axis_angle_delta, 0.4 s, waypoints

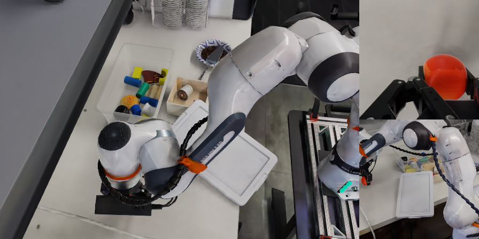R 638 242 39, 1 0 -100, 99 15 2, 51. Camera 434 612 972, 9 -59 -80, -99 -16 0

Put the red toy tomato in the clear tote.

position: 1.1 -15.8 9.9; rotation: 0.00 0.04 1.00 26.6; gripper: 1.1
